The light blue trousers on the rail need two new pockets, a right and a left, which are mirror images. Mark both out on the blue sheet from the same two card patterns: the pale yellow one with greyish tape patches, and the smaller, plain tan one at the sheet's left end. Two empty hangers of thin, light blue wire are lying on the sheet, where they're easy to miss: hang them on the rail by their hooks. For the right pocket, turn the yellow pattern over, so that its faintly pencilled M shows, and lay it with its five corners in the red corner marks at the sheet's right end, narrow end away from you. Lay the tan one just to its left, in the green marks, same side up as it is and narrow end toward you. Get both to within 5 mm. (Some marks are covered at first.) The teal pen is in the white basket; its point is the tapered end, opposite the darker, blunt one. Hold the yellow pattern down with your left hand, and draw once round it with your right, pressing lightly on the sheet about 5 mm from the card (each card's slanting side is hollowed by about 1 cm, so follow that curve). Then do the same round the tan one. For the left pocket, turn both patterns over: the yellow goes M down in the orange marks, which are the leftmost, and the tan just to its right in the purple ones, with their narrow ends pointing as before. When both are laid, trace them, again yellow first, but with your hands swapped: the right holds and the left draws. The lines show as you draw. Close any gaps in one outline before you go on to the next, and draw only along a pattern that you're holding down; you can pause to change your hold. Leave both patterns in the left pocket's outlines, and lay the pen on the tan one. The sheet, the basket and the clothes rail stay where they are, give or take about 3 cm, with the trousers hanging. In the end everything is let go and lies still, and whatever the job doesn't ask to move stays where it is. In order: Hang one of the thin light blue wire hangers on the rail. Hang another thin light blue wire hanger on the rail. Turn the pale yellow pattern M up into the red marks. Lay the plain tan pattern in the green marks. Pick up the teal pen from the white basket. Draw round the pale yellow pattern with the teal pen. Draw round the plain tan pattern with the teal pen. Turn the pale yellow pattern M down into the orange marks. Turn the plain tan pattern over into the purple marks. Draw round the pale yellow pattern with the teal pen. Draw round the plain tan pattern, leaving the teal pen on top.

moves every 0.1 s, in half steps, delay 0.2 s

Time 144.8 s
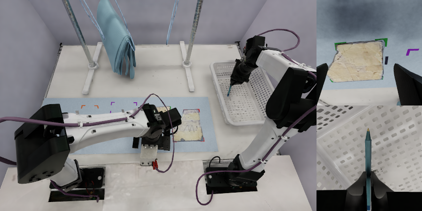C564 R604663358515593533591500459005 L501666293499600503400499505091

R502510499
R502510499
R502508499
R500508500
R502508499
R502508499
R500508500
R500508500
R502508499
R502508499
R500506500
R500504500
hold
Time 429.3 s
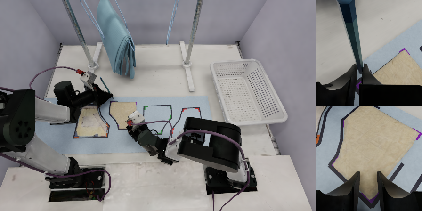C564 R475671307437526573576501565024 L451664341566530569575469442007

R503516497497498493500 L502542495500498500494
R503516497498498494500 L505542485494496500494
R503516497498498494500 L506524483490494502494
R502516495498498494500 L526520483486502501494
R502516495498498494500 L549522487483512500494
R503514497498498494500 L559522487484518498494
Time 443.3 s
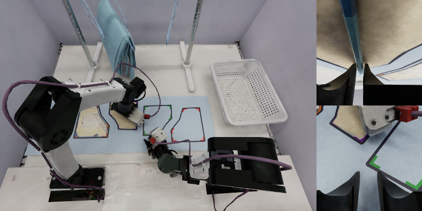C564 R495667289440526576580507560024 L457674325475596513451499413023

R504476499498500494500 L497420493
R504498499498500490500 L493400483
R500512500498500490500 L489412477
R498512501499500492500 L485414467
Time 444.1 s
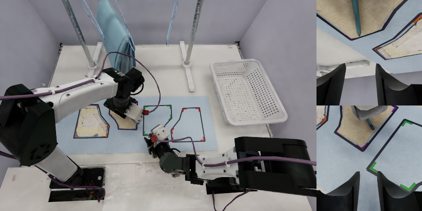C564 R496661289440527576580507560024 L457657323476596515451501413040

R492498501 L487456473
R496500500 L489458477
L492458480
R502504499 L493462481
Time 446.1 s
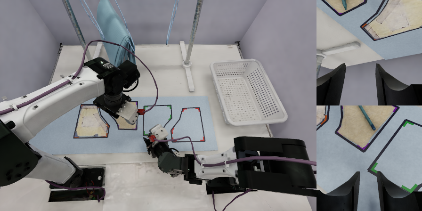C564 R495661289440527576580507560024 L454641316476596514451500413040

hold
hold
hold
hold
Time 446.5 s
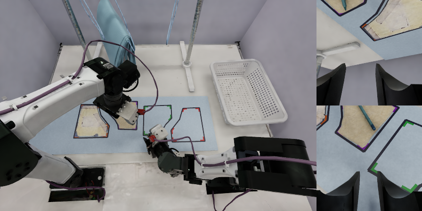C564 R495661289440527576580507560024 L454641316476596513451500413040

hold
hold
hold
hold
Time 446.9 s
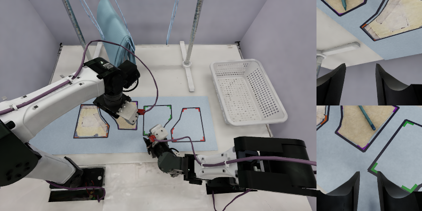C564 R495660289440527576580507560024 L454641316476596513451500413040

hold
hold
hold
hold
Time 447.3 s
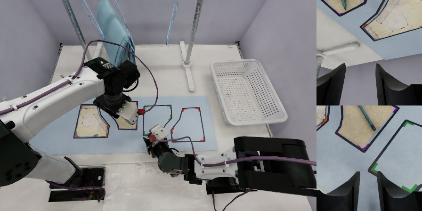C564 R495660289440527576580507560024 L454641316476596513451500413040

done
